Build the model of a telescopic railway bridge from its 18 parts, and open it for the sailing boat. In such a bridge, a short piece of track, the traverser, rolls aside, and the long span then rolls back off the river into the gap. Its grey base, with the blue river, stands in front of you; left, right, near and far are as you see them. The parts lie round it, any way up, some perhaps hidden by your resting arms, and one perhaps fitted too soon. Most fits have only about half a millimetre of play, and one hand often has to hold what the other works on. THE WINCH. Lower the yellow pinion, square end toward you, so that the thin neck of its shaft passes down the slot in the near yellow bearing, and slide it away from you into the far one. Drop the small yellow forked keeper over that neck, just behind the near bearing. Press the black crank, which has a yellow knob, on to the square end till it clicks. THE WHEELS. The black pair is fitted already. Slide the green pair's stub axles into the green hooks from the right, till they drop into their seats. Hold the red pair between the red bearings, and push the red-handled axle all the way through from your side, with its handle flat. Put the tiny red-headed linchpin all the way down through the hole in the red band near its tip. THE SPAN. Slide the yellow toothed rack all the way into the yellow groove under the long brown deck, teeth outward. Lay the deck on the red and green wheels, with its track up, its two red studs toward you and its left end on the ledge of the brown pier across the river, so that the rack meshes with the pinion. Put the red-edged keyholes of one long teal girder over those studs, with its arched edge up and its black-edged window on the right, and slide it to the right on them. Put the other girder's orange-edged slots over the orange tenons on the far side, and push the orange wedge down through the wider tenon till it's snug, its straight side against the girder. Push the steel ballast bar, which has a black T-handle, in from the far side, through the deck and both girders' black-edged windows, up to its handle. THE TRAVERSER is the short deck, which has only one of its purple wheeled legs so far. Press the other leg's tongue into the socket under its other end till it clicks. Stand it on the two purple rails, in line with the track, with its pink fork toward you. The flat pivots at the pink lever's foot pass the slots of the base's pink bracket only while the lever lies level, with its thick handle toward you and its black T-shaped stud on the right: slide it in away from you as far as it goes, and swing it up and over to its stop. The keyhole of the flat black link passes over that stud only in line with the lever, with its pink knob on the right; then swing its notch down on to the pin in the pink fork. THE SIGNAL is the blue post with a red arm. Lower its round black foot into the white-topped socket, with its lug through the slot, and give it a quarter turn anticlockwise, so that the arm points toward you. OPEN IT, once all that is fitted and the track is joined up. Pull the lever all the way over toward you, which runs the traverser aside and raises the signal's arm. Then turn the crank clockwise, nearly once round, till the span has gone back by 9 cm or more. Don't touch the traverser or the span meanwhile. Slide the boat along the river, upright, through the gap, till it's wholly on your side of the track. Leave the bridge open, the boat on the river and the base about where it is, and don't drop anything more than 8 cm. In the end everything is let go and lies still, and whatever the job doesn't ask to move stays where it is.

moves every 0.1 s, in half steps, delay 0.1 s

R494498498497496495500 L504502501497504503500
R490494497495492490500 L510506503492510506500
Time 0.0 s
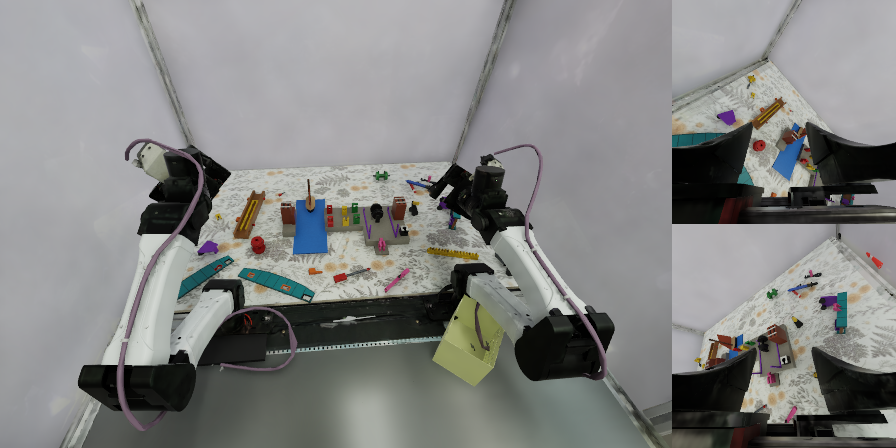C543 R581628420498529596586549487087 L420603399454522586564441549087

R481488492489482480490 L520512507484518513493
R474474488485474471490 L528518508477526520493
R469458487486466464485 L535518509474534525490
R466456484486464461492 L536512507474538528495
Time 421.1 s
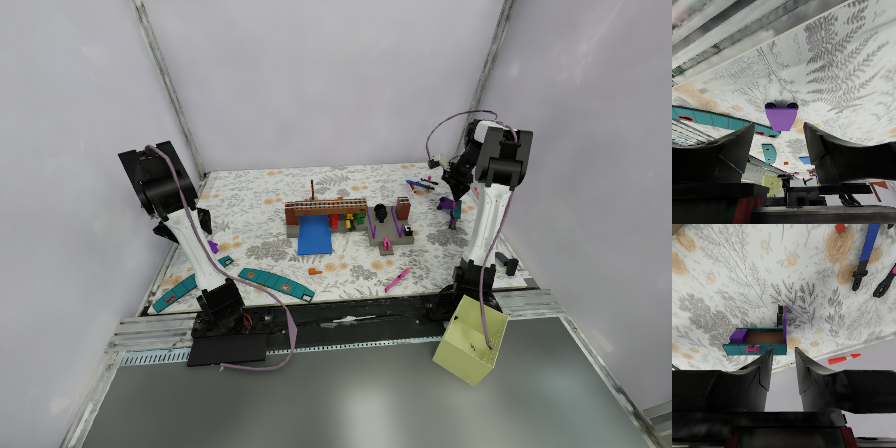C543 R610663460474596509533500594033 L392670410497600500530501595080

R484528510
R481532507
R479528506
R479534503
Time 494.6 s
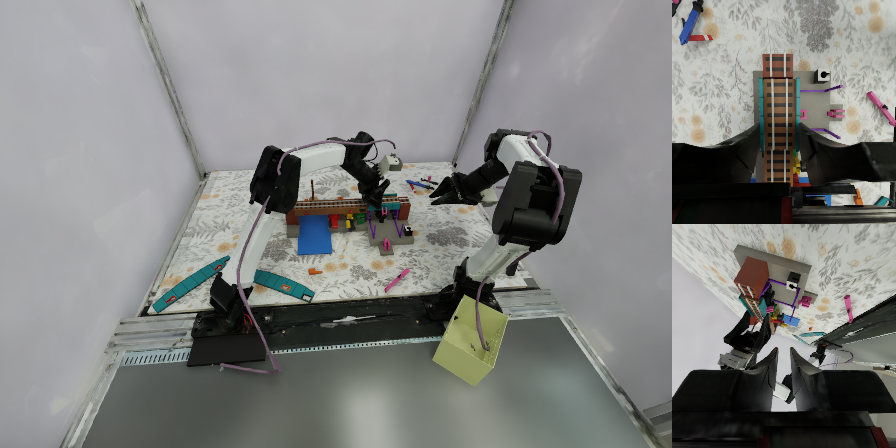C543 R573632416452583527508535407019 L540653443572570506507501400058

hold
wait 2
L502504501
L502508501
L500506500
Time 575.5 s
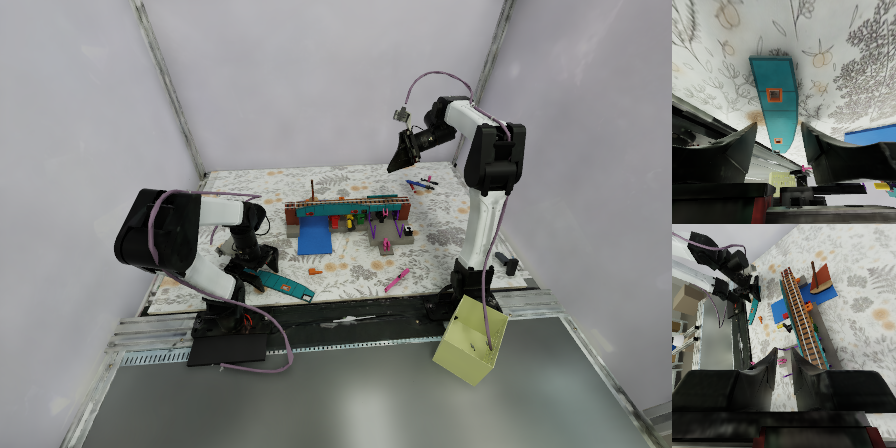C543 R541619440409540495514544589021 L451679380500600500537500593072

hold
hold
L499498502500500500460
L499498502500500500460
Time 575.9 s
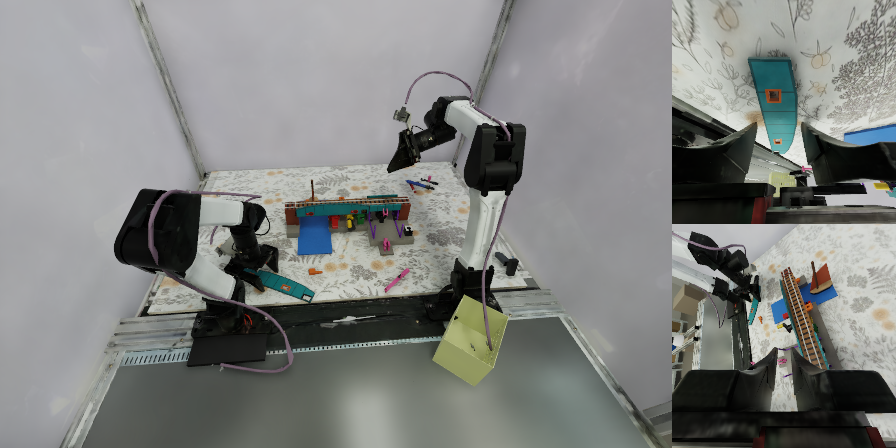C543 R541619440409540495514544589021 L450679380500600500537500593062

L500498500500500500460
L500498500500500500460
L500498500500502500460
L500498500500502500460
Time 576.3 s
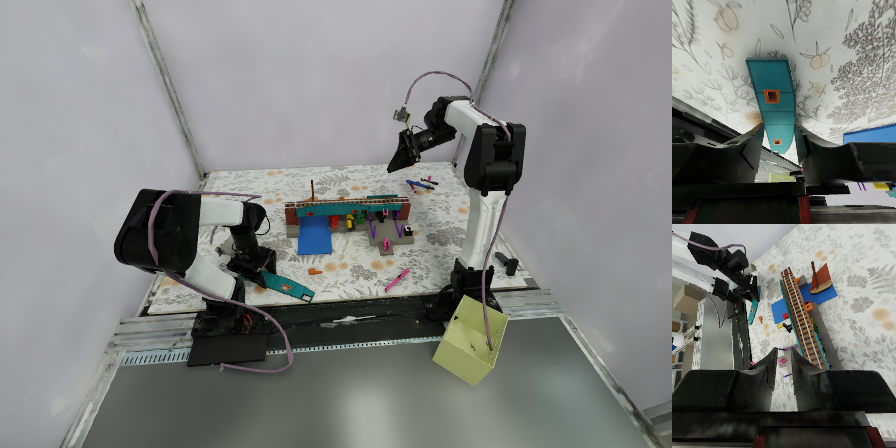C543 R541619440409540495514544589021 L450679380500600500537500593049

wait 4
R502494504503500500500 L500490503
R501486508506502500500 L499482507
R490476512506504500500 L501464514
R479466516507504501500 L500448521
R459472507503502503500 L506430536
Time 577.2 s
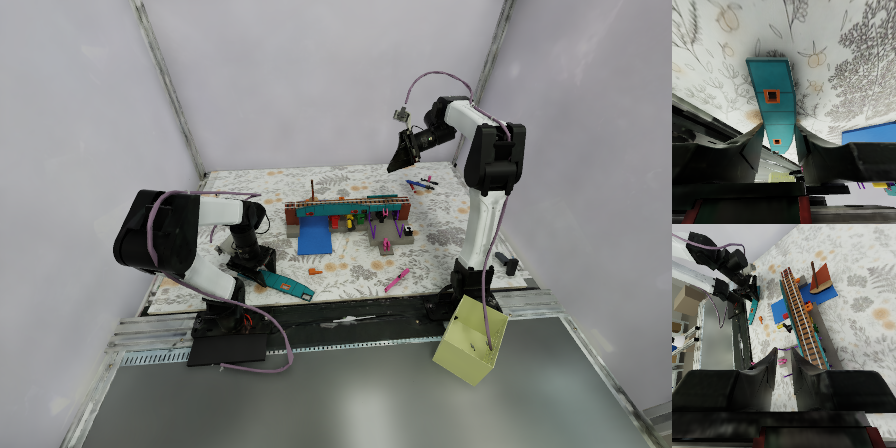C543 R540619440408540495515545588021 L450676382500600502537499593049

R446480498500498503500 L509422542
R456484496 L508440528
R458498493503500500500 L516450530503506503490
R464508493507500498500 L528458532512510505490
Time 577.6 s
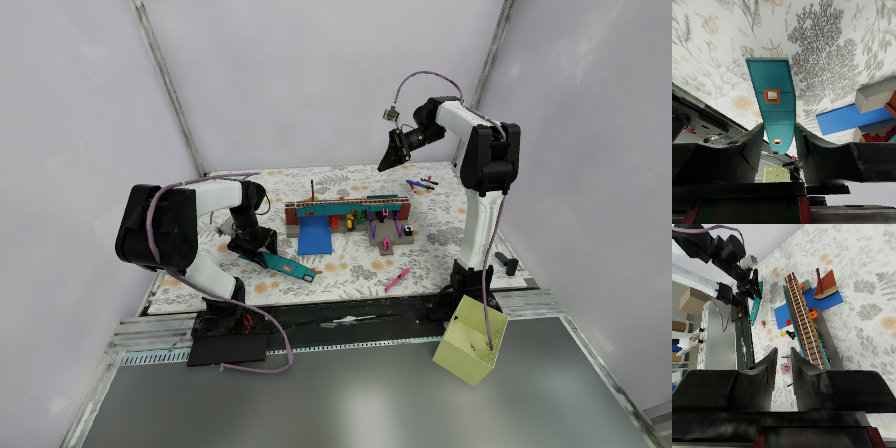C543 R532620439408539492513547587021 L452666389500600506537495593049

R470504495510500498500 L527462533515510505490
R473496501513500498500 L539458552527508502490
R479490506514502499500 L544460562537504500490
R489488507511504499500 L537468553533502499490
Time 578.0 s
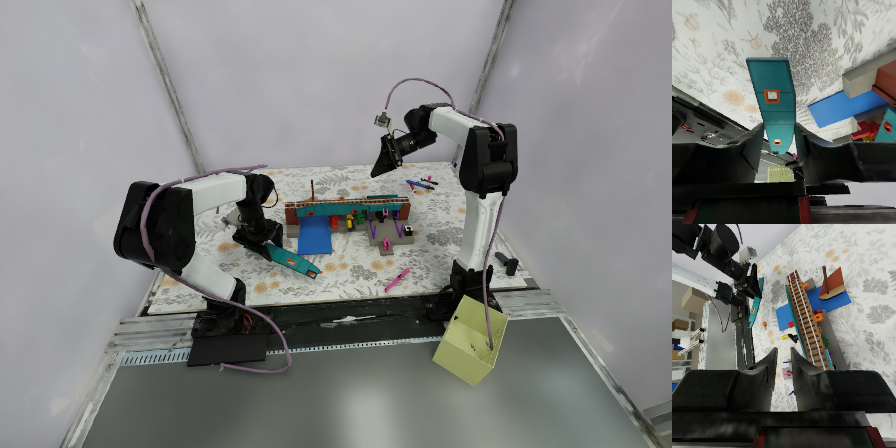C543 R528623438409541491512547587021 L456662393498599513544489589049

R495486506510504501500 L548458567544502495490
R498482506510504501500 L553450580549498492490
R500482506510502501500 L547454574545498494490
R503482503510502501500 L556448579549496489490
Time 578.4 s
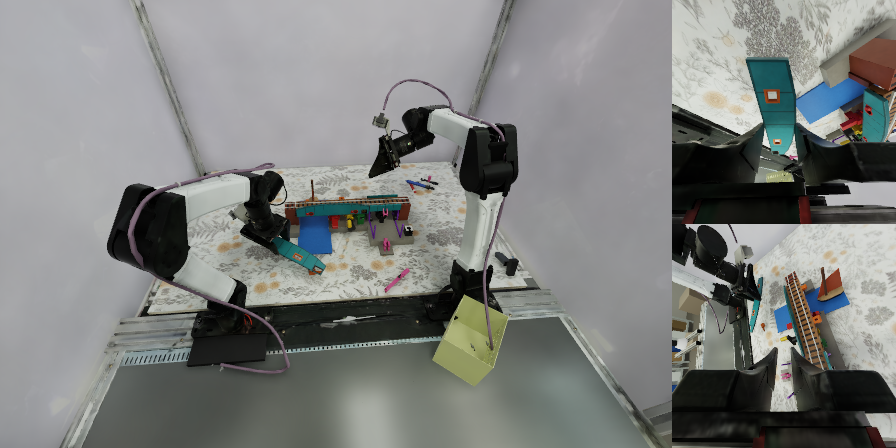C543 R527623438409541492513547588021 L462659398499596529549475584049

R502480501510502501500 L558440586551494486490
R502482501508502499500 L551444578546494487490
R502488501 L562436582548494484490
L565430584551490481490
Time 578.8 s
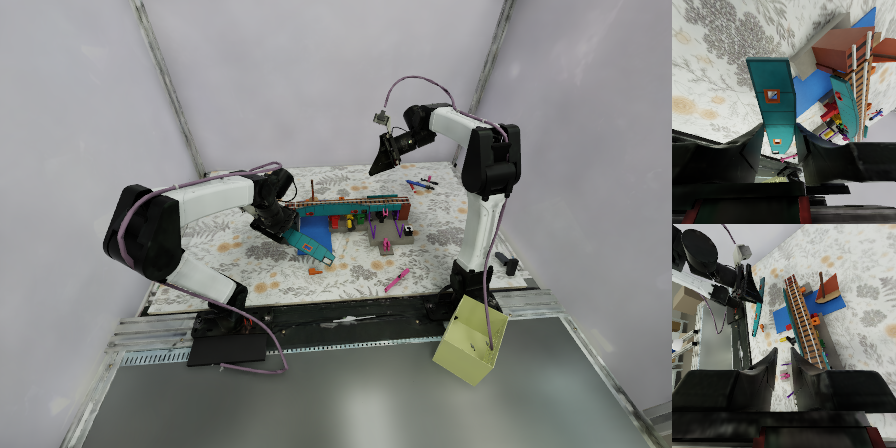C543 R527620438409541494514543589021 L469655405502590544548461578049

R500504503 L561432579548490481490
R499504502 L567426584552490476490
R499504502 L568422587552488473490
R499504502 L564426582548488475490
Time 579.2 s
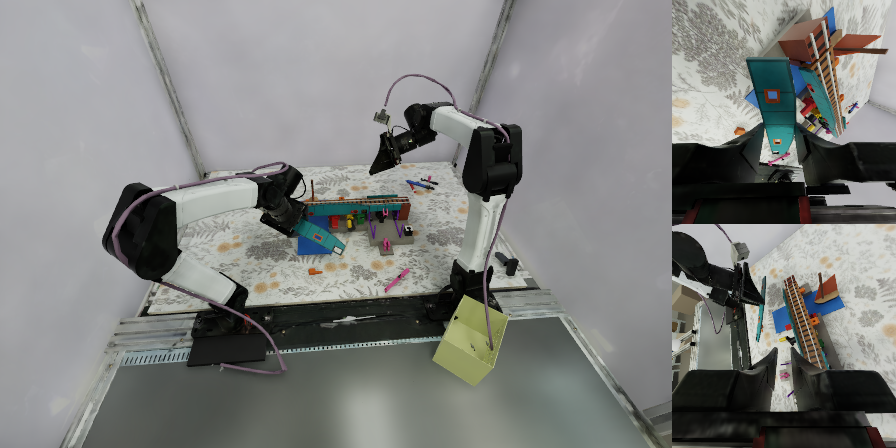C543 R527620438409541495514543589021 L476650412506581559544445571049

L569424583548486472490
L573424584546486471490
L568426580544486470490
L573420584544486467490
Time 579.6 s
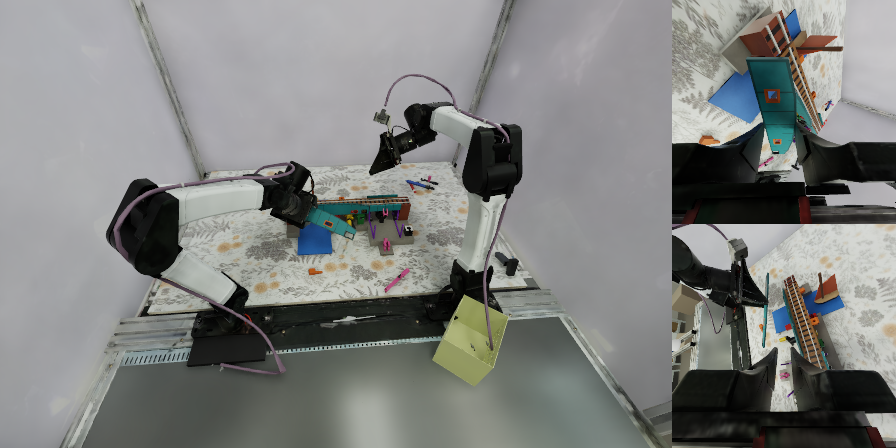C543 R527620438409541495514543589021 L484645420509570571538432563049

L572414582544484464490
L571416580541486464490
L560422568536488467490
L553426561533488471490
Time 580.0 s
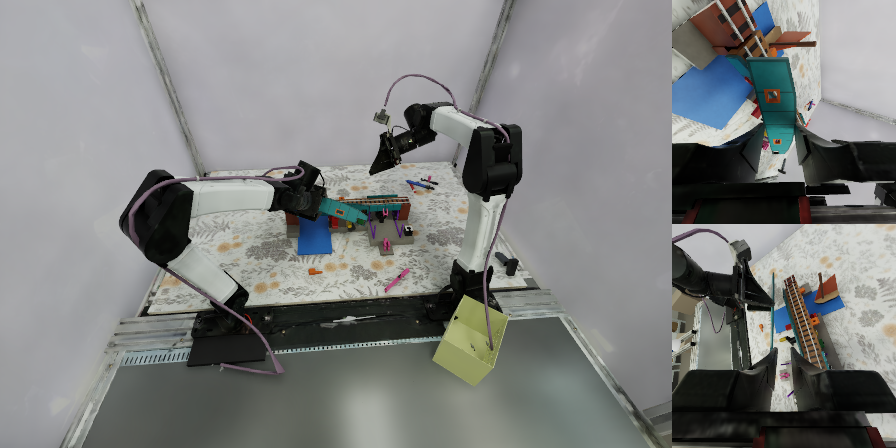C543 R527621438409541495514543589021 L491641427511560579529422555049

L547430556531490474490
L547434553526490475490
L543438548525492477490
L539440544522492477490
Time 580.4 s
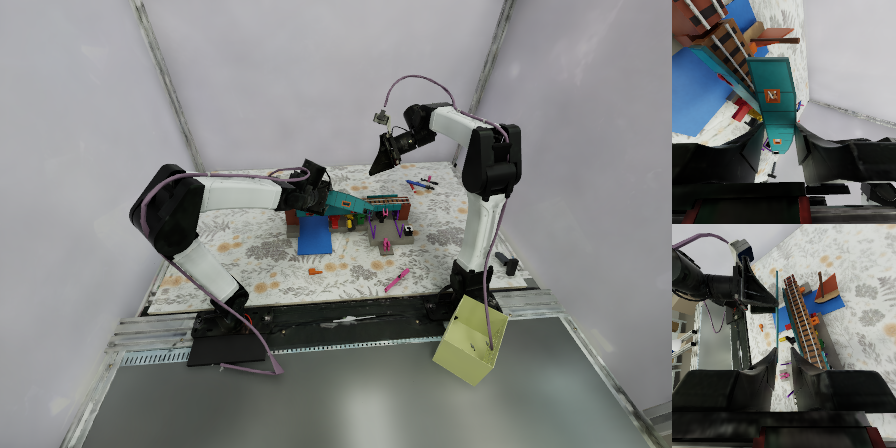C543 R527621438409541494514543589021 L495638432512554583523417551049

L536444538521494479490
L534446537520494480490
L534448537520494480490
L535448536520494480490
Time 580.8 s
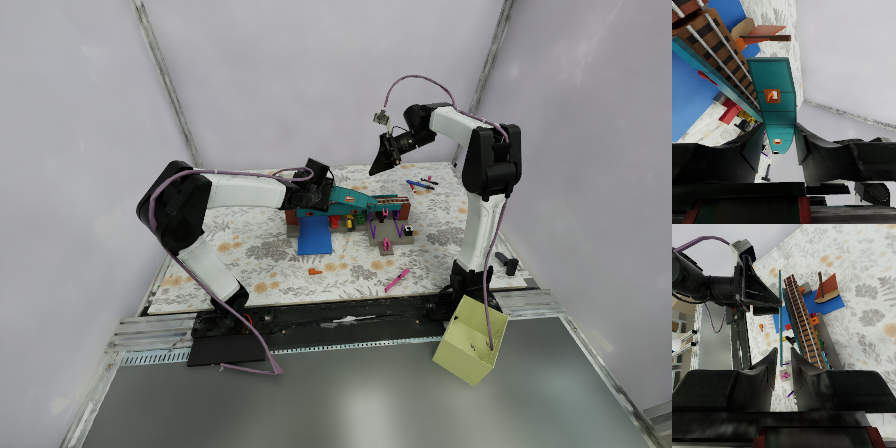C543 R527621438409541494514543589021 L497637434512551585520415548049

L531450532518496482490
L526452528517496483490
L522452524516498485490
L520452523516498485490
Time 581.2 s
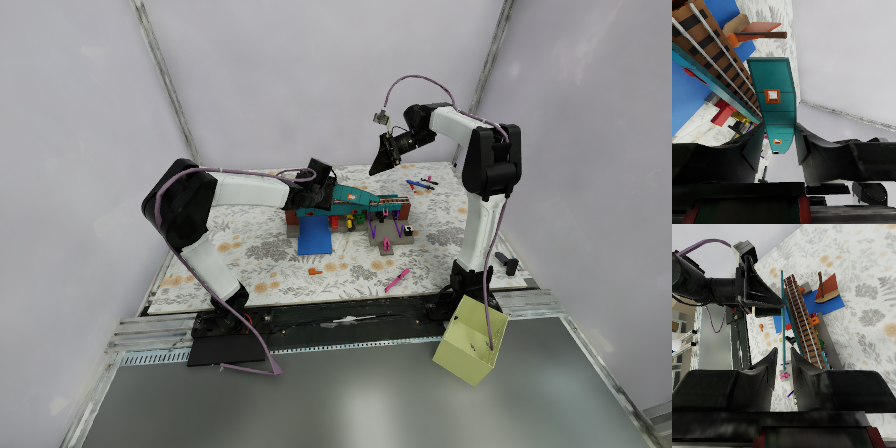C543 R527621438409541494514543589021 L499637435512549586518413547049

L521454521515498486490
L520456520515498486490
L518460518513498488490
L512472513509498489490
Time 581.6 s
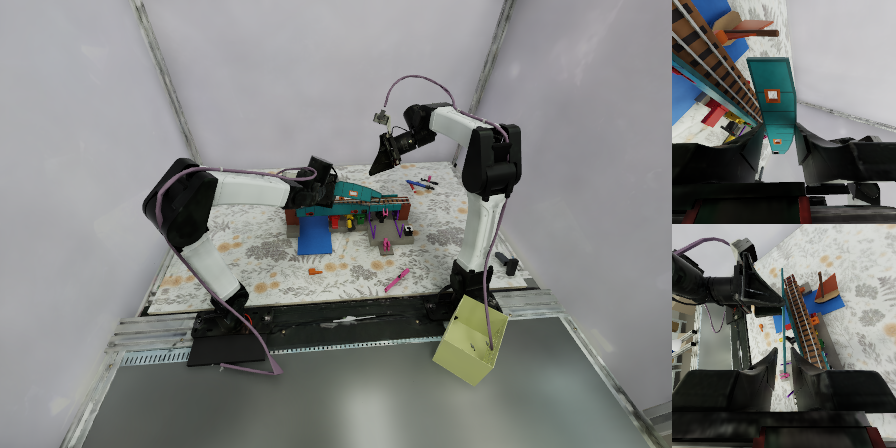C543 R527621438409541494514543589021 L500633437513545588514411543049

L508484507505498494490
L503494503
hold
hold
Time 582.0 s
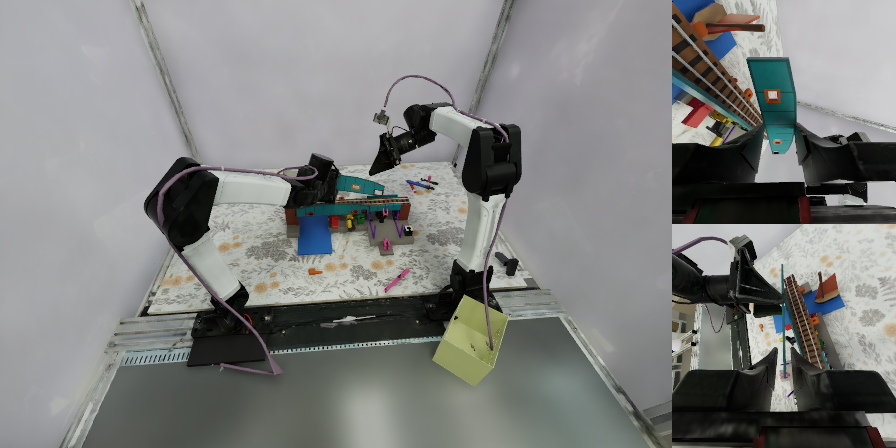C543 R527621438409541494514543589021 L501631438513542590511409541049

L498504499
L498504499
L498504499
L498504499
L498504499
L498504499
L498504499
L498504499
hold
hold
L498504499
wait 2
R493500502502498501500 L500504497
R485502503 L500504497
R469508502
R455516503
R449524504
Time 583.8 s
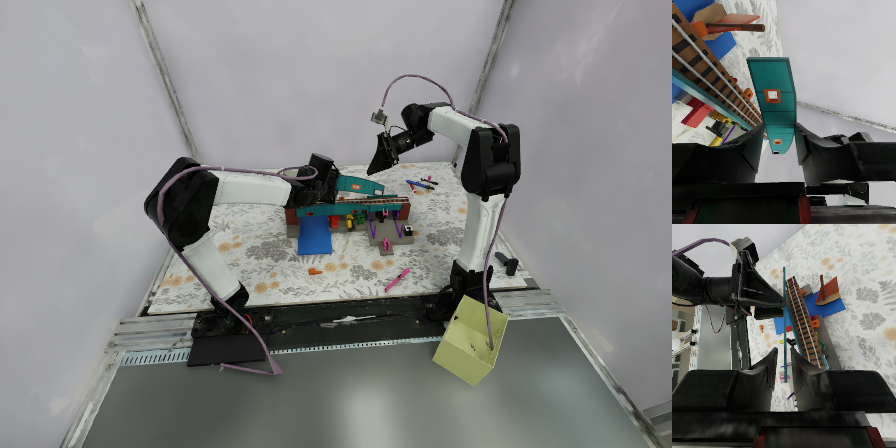C543 R523620438409540493512542590021 L501631438513542590511409541049

R455532503
R465536504
R474532506498504496500
R481530507
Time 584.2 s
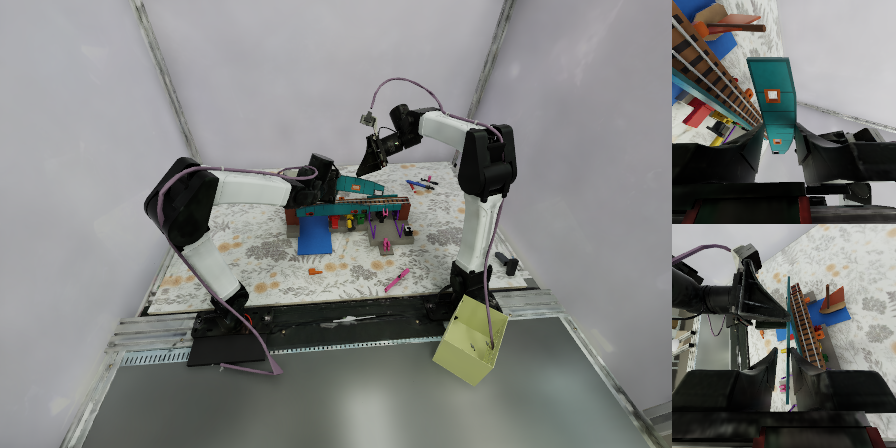C543 R516622438408539492510542590021 L501631438513542590511410541049

R484530507498504496500
R486534504495504496500
R492534503495504496500
R490534502495504496500
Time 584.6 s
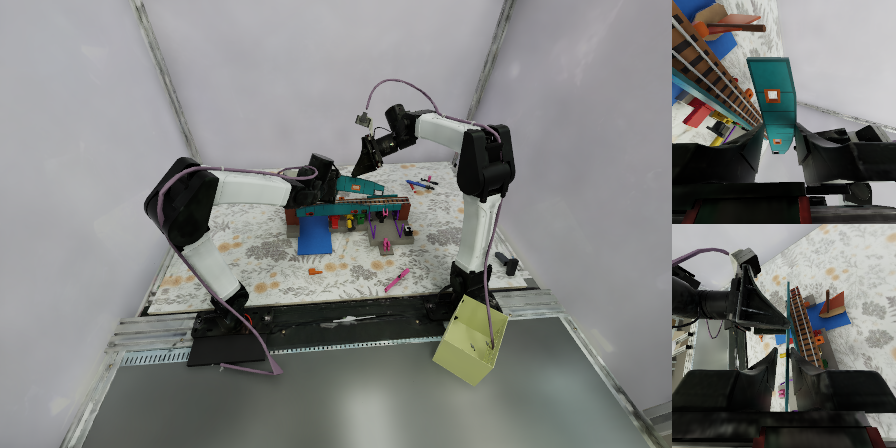C543 R513623438408539492510541591021 L501631438513542590511410541049

R489532504497504495500
R492530503497504495500
R496528502497504495500
R500526503495504496500
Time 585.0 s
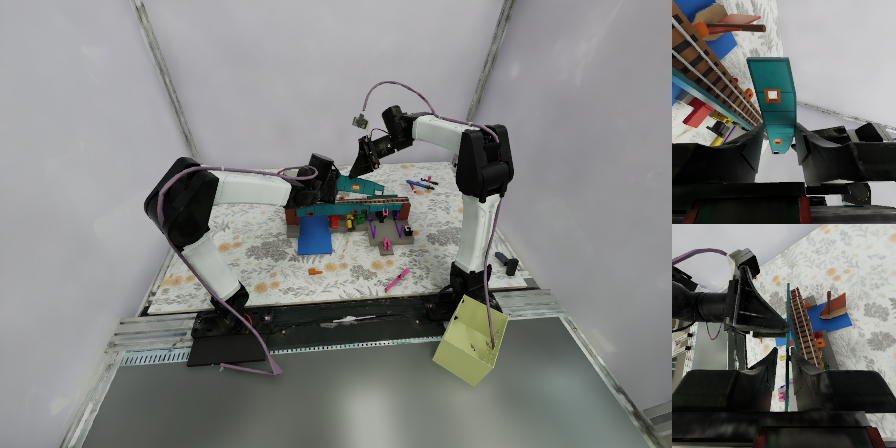C543 R511624438408539492510541591021 L501631438513542590511410541049

R503526503495504496500
R504526501495504496500
R504526501497504495500
R504522501497504495500
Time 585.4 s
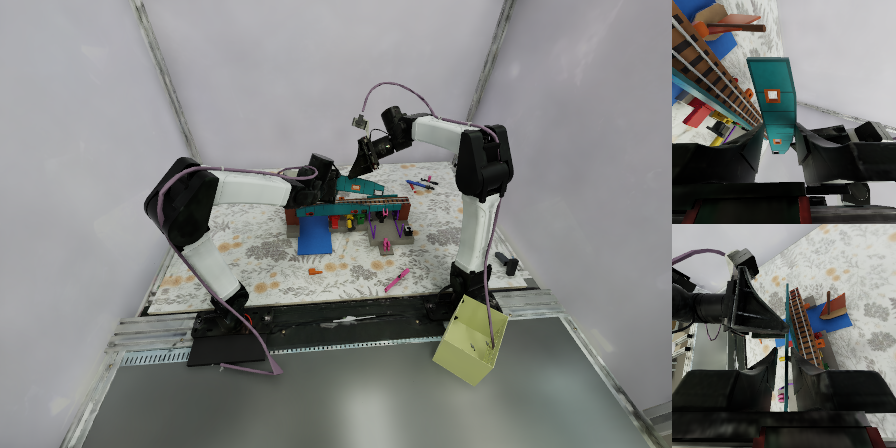C543 R511625438409540493511542590021 L501631438513542590511410541049

R503512503
R502504504
hold
hold
